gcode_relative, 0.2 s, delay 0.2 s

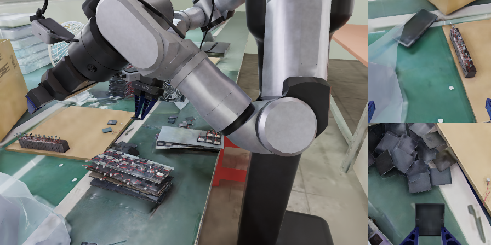R 373 57 84, 21 45 -87, 90 -43 -1, 22. L 438 315 245, 81 -11 -57, -14 -99 0, 103. Camera 50 712 461, 23 -84 -49, -97 -26 0

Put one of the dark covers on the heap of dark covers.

T1 G91 G1 X9.1 Y26.8 Z-10.8 A1.4 B-1.0 C0.0 S16.0
T2 G91 G1 X-0.3 Y-0.1 Z-0.4
